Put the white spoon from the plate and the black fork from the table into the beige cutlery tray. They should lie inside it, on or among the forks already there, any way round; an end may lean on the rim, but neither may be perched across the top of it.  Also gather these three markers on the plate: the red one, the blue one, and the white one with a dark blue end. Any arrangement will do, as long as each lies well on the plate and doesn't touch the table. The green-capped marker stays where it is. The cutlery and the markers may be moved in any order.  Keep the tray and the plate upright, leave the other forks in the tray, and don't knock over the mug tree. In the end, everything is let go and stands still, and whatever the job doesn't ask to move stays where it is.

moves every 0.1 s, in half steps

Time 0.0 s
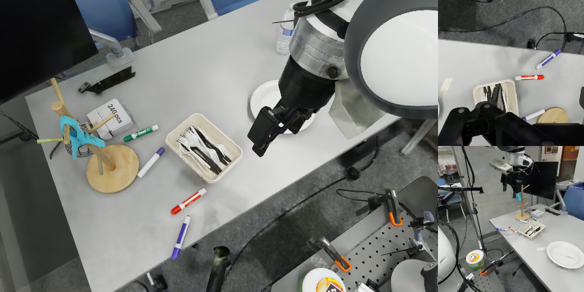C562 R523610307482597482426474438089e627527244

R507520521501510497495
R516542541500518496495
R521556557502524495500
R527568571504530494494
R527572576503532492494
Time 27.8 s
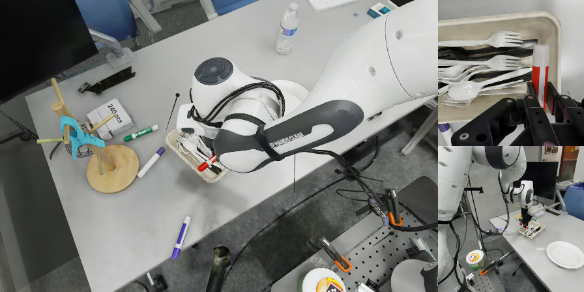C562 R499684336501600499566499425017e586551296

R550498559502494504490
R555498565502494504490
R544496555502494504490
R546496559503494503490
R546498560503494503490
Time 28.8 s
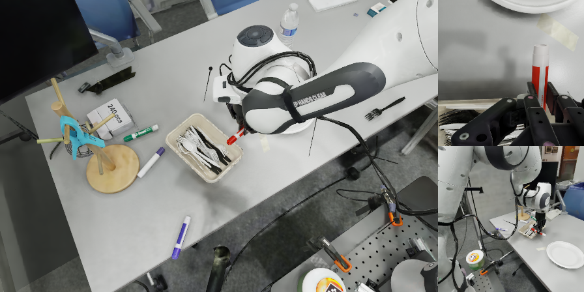C562 R520684359501600499571498429017e595551302

R535500563504496505490
R534500566502496505490
R535502570502494504490
R539504579502494504490
R530506568502496504490
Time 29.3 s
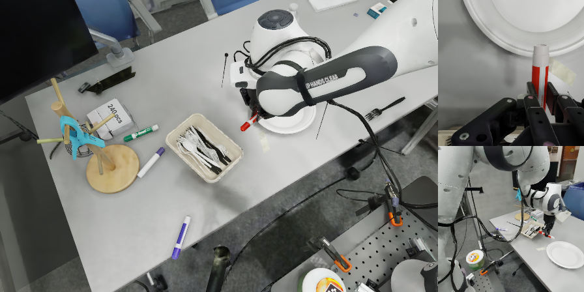C562 R529684371501600500573500431017e599551305

R532510569499496503490
R535512570499494503490
R541514578499494503490
R534514566
R537516569498496501490
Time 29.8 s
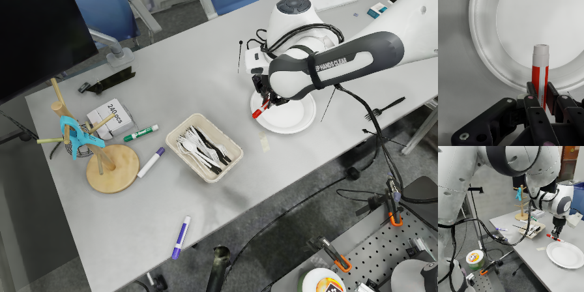C562 R538684382500600501574501433017e603553308

R538518571498494501490
R541520578498494501490
R531518565
R530536563498496501490
R525550557
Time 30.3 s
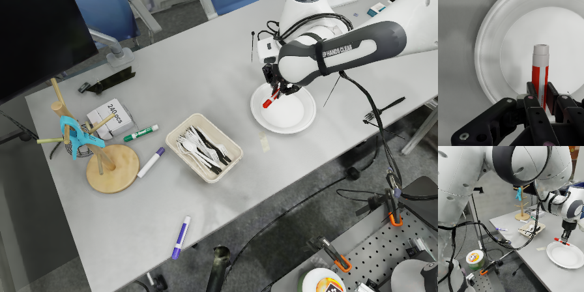C562 R547686394499600501576501435017e606557313

R520552550
R510560537
R501558528
R495556519
R493550518
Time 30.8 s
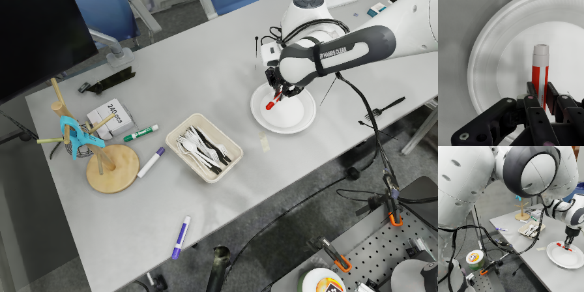C562 R550695397499600498576499435017e606563317

R492544521
R491536524504496500490
R491532524506496499490
R490530522506496499490
R492532521506498499490
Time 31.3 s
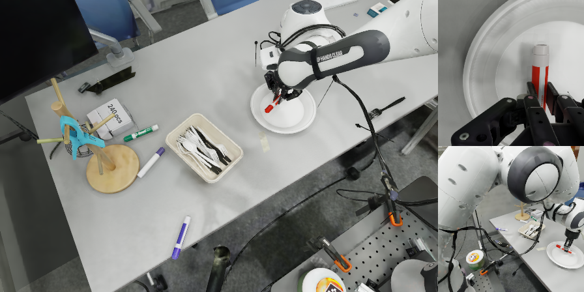C562 R550699397499600497576499435017e606566319

R492534521508498499490
R492530521508498499490
R492524521508496499514
R492518521507496497513
R494514520507498497513
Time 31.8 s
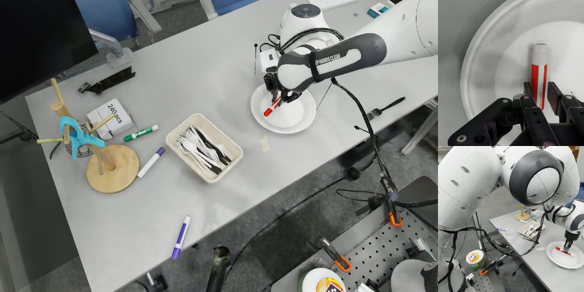C562 R550701397498600497576499436027e605568320

R494512520507498497505
R495514518507498497500
R494514516506498499500
R494512511
R496506506
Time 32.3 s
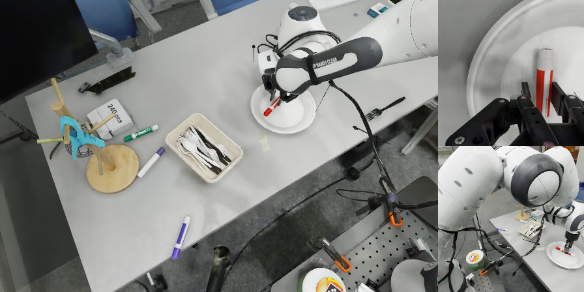C562 R549703399499600500578501437030e604569321

hold
hold
R502496499
R501496497
R501498497
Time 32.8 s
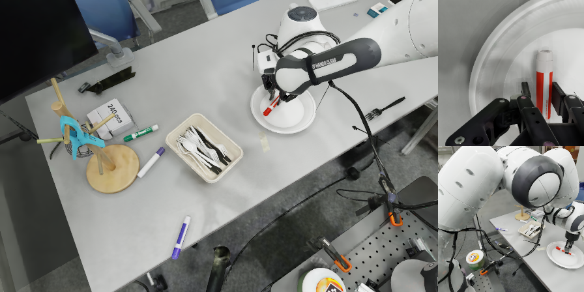C562 R549703400499600500577501437030e604569321

R501498497
R501498497
R501498497
R501498497
R501498497
R501498497
R501498497
R501498497
R501498497
R501498497
R501498497
R501456497
R501414497
R479382483498500501500
R462366462493500503500
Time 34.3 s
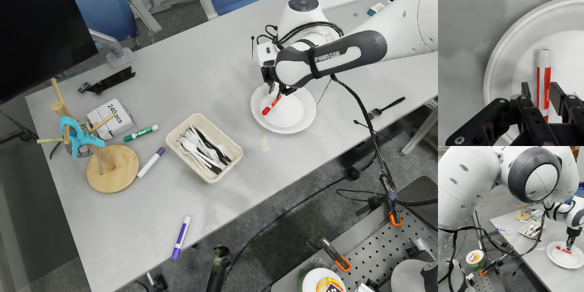C562 R547696402499600503578503437030e605566319

R443400440489500505500
R432440430487498506500
R428476425486498508500
R447498440487500506500
R445502445487500506500
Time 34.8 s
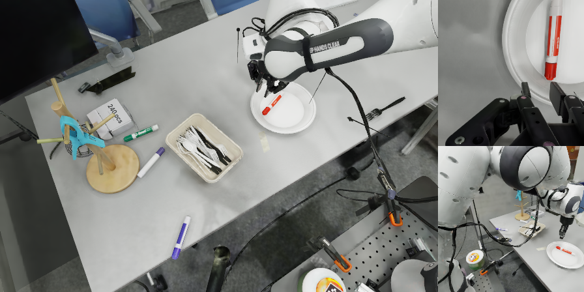C562 R534684393495600500579504439030e603559314

R438502449488500507500
R425500444487500510500
R438502453488500507500
R433506453488500507500
R427508453488500507500
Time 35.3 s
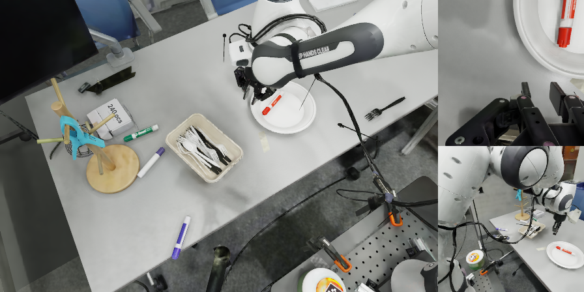C562 R524683385492600497580505440030e600559313

R416508449487500510500
R431508463489500509500
R426506465489500509500
R419506466490500511500
R409506462488500512500
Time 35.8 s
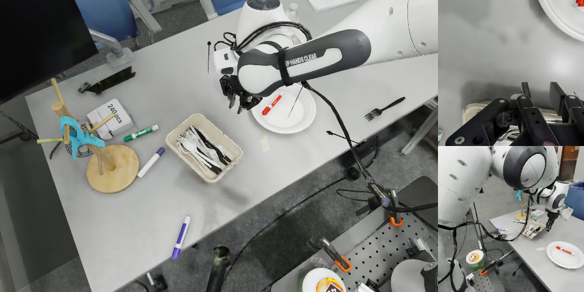C562 R511683376488599493581506441030e596561312

R424506470490502511500
R418508468490502511500
R416508467490500511500
R404508461489500514500
R420508472490500511500
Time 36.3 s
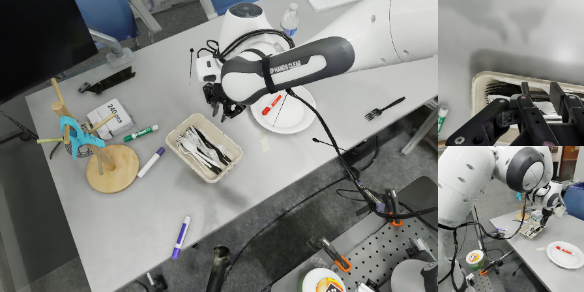C562 R498684368484598490581507442030e592563312

R417508471490502511500
R415506470490502511500
R403506464489500514500
R420506472490500511500
R416508469490500511500
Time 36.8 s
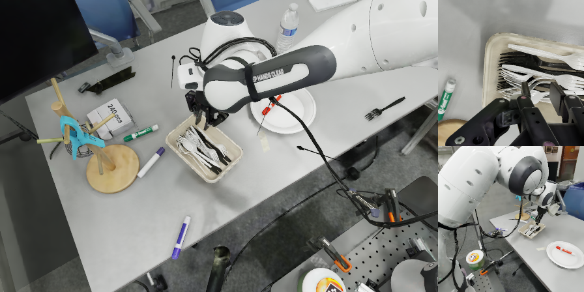C562 R487684362480597487582509443030e588567312

R414508468490502511500
R405506463488502512500
R420506472490502511500
R417506471490500511500
R414508468488500512500
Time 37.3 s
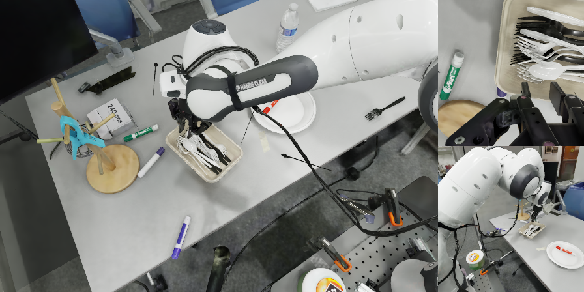C562 R474684355477596484582511444030e582571312

R405508463488500512500
R422508471490502511500
R419516470488500512500
R419522470488500512500
R415526470488500512500
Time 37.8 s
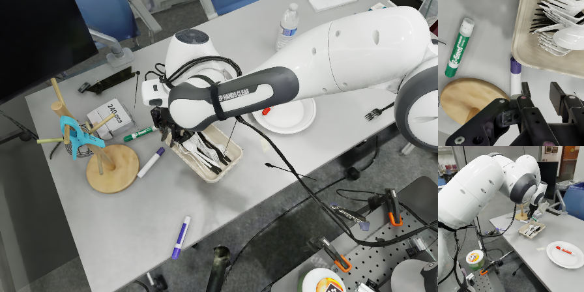C562 R461685347472594481583514446030e576577311

R426526476488500512500
R437534482489502509500
R450538491490502507500
R460540498492504506500
R467538499493504505500
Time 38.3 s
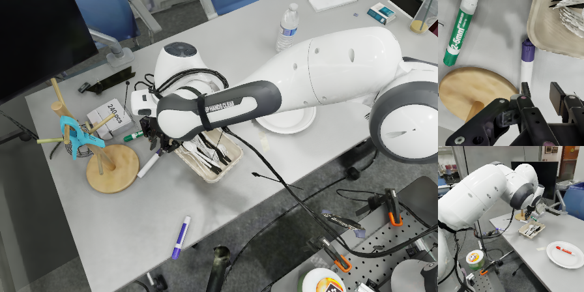C562 R453691342470593478583514446030e571585310

R472532501495504504500
R473528503495502504500
R476524504
R476524506
R479526507
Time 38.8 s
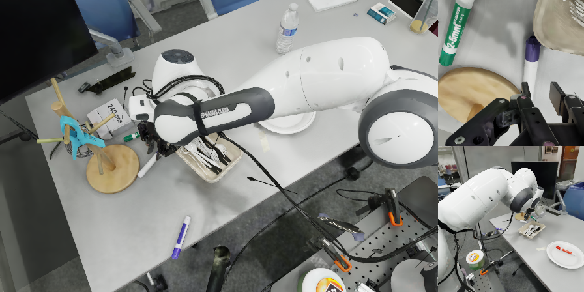C562 R450694341469592477583514445030e570589310

R482524508
R484520509
R487516510
R490512511
R491510510
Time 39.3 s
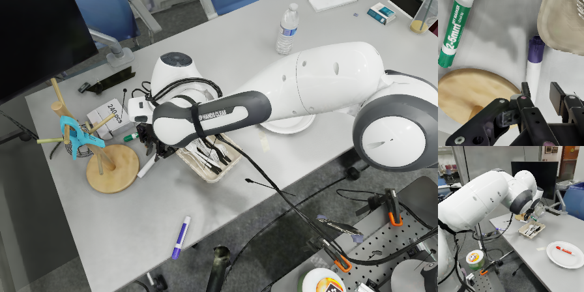C562 R449696341468592477582514445030e569591310

R493510510
R494508507
R495506502
R496502500
hold
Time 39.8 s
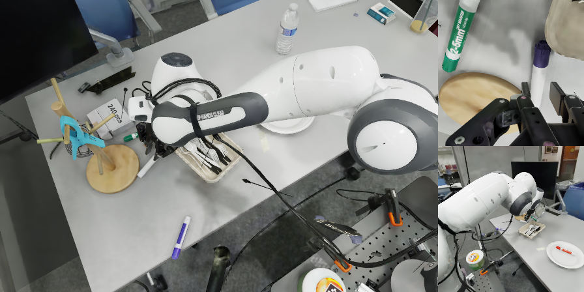C562 R448697342467591477581515444030e568593309

hold
R504498498
R505498498
R505500498
R505500498
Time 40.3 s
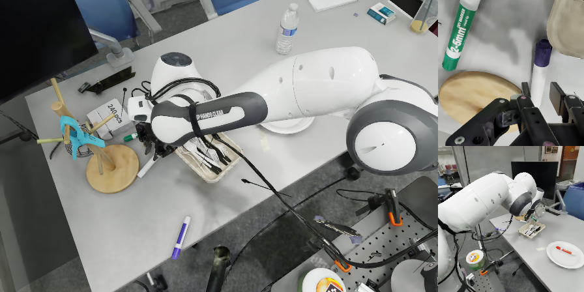C562 R448697342467591476582515445030e567593309

R504498500
R504498500
hold
R500508500
R496516502
R495522502
R493528503
R492530501
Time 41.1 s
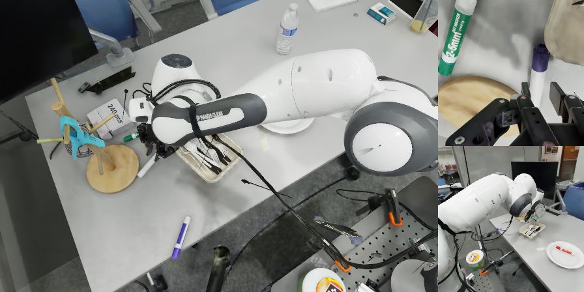C562 R448700342468592476582514445030e567594309

R492530501
R492524501
R490520502
R491514504
R491510504
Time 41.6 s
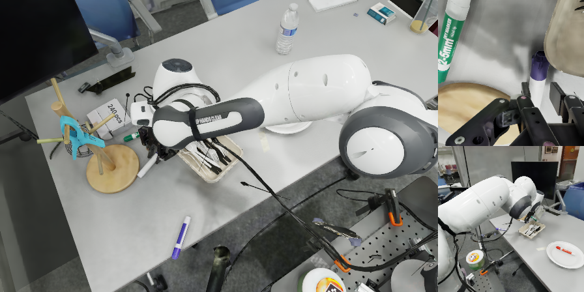C562 R448703342469592475582513445030e566597309

R493508503
R493506503
R492506501503502501470
R492506501503502501470
R492506501503502501474
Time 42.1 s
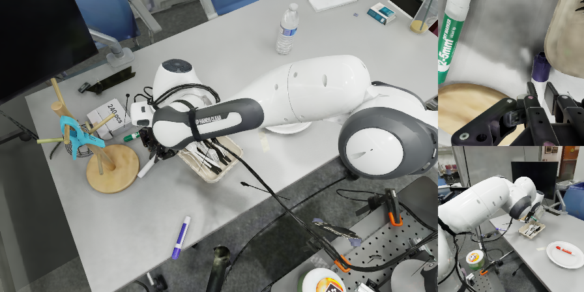C562 R448703342469592475582513445017e566597309

R493506503503502501483
R495506502501504502483
R495506504501504502483
R495506504
R495504504
R497504503
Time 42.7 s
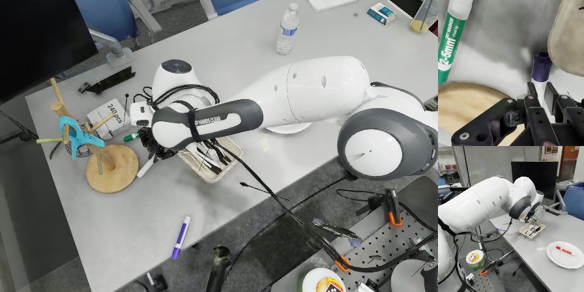C562 R448703342468592476582514445017e566597309

R498504501
R498490495
R499476487
R499456483
R500434480
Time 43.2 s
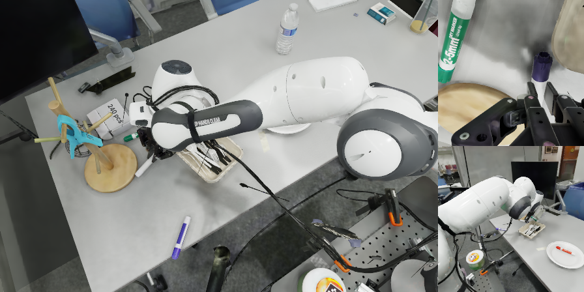C562 R446703342467591477581515443017e566597309

R503404481
R508378483
R516396482
R528426479497494493490
R535458476496494491490
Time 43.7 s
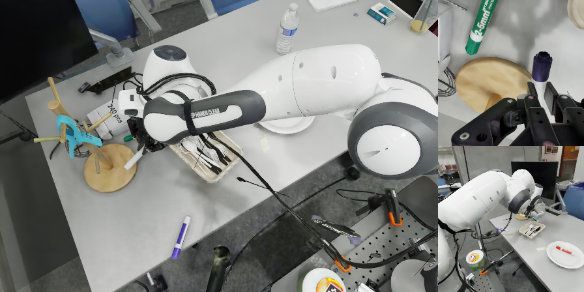C562 R442690343464591479580519443017e566591308

R538476477494494492490
R537482479494494492490
R536478482494496492490
R532478484495496493490
R523480483496496495490
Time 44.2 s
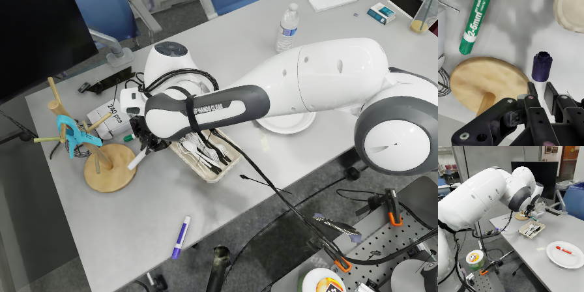C562 R446688342466591478581516443017e568588308

R514490483
R507500486
R500506491
R497508497
R495504502
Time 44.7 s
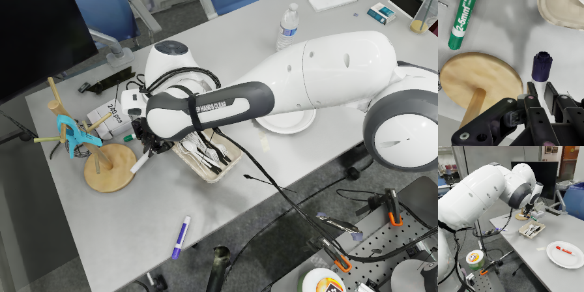C562 R448687339469592476582513444017e569585308

R492502506
R492502506
R492502506
R492502506
R492502506
R492502506
R492502506
R493502503
R493504503
R494504501
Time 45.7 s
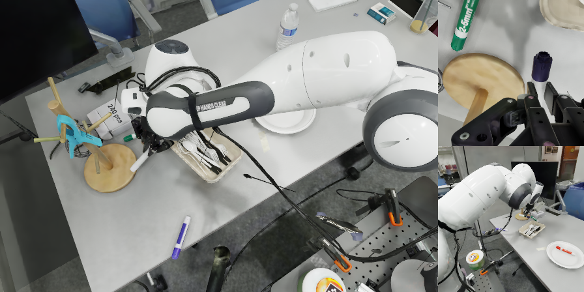C562 R448686340468592476582514444016e569585308

R494504501
R495502498
R497500497
hold
hold
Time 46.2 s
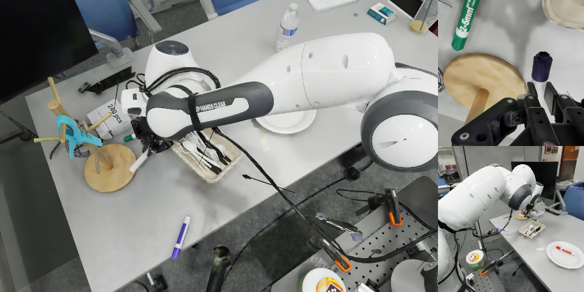C562 R447687340467591476581514444016e569586309

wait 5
R528492514
R554484529501502497490
R575478537
R597476540498502495490
R610474537498500495490
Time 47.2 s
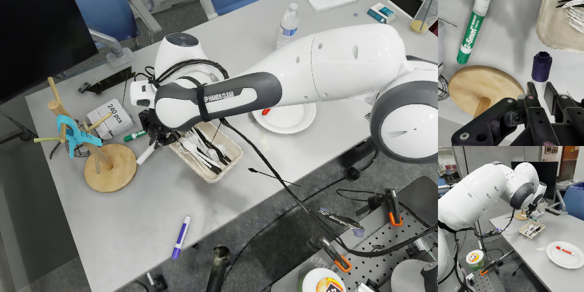C562 R453686347467592477581515443016e573583311

R614474531496500495490
R593478513496500495490
R594484509498500495490
R596488510498500495490
R604490513498500495490
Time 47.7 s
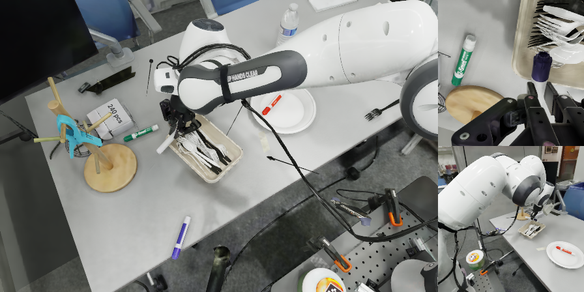C562 R467684354468592476580512442016e581577314

R587490510
R591490512
R593490513498500496490
R602490518496500495490
R585490510
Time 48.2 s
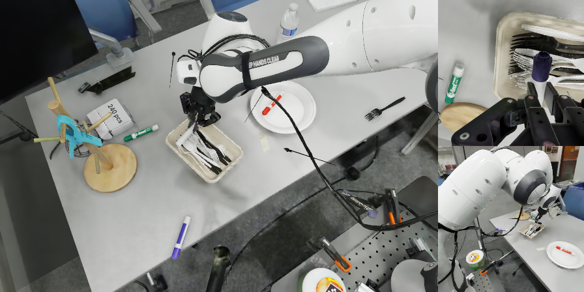C562 R480685360469592476580511441016e588573316

R588490511
R592490510496500495490
R602490512496500495490
R586488506498500495490
R591486508498500495490
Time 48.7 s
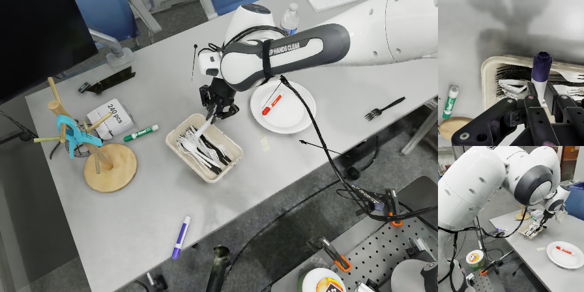C562 R494686368469592476579510439016e596570318

R593486507495500493490
R603488511495498493490
R587488503495498493490
R592490505495498493490
R595490506495498493490
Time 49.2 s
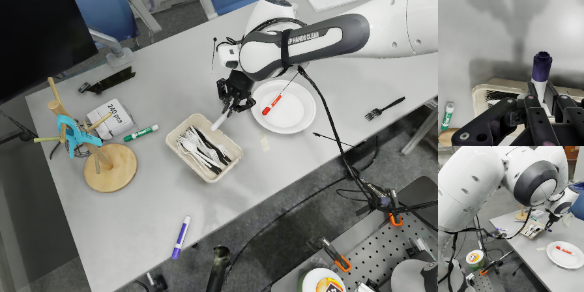C562 R506686374470592476578510438016e602568319

R605490510494498492490
R589488504494498492490
R592488505494498492490
R595488506494498492490
R603490511492500492490
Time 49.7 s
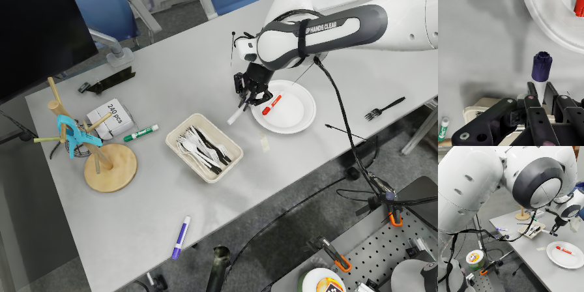C562 R518686380471592475578508438016e607567320

R587488503493500494490
R590488506493500494490
R592488505495498493490
R601490510494498492490
R584488502495498493490
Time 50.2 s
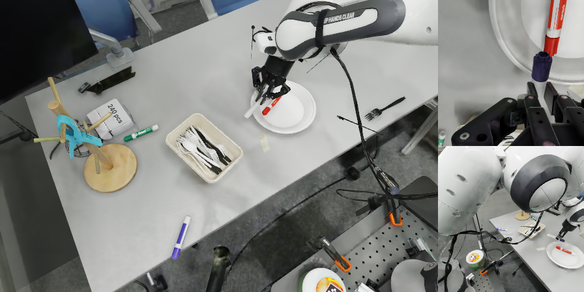C562 R534687387472593475577506437016e613566321

R588490505493498494490
R589492509492498492490
R598496514492500492490
R578492507493500494490
R574508509493498494490
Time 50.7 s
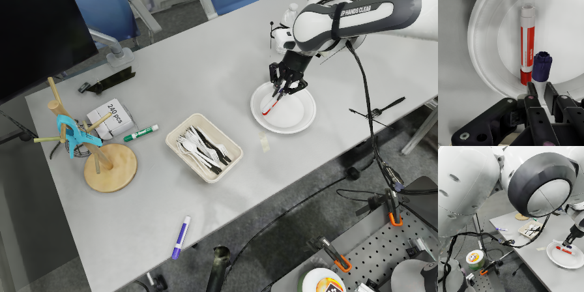C562 R547688392473593474576504436016e617566321

R566520506494498496490
R556526504494498496490
R539536500492498497490
R524540496493498499490
R513542494495496498490
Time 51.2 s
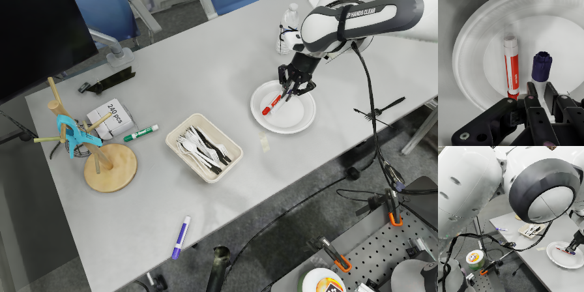C562 R555693395474593473576502435016e619568323

R509538491
R509532496
R508526499
R509524500
R508524503
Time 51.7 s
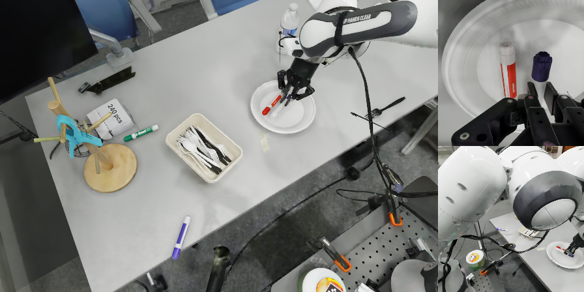C562 R555698394473592471576502435016e619572325

R508524503
R507526501
R509520500500498496514
R509516500502498495513
R510510502502498495513
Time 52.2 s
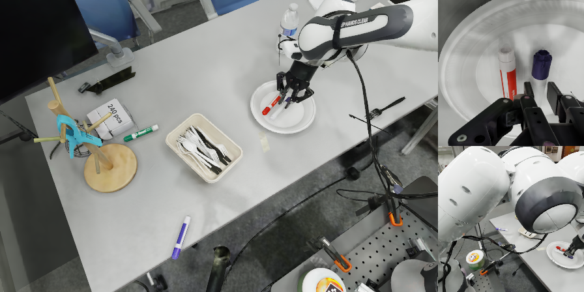C562 R555701394473592471576502435026e619574326

R510508502502496495506
R509506500502496495500
R509506500502496495500
R508506499
R506504499
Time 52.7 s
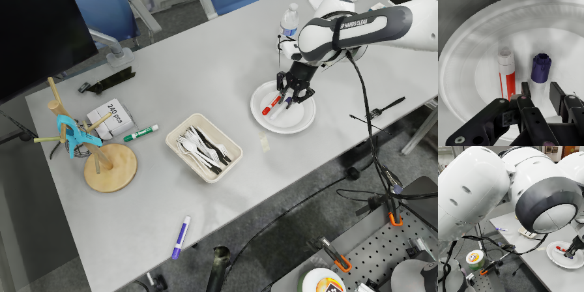C562 R556701394475592471577501437029e619574326

R504502498
hold
hold
hold
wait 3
R500460500
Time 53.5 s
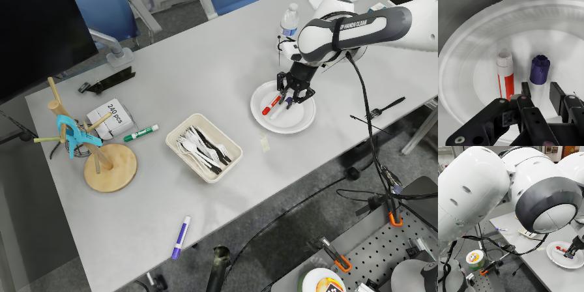C562 R556702394475593472577501436029e619573325

R502420499
R529390496501504497500
R557368486502506495500
R587394475503510492505
R606428462502514490505
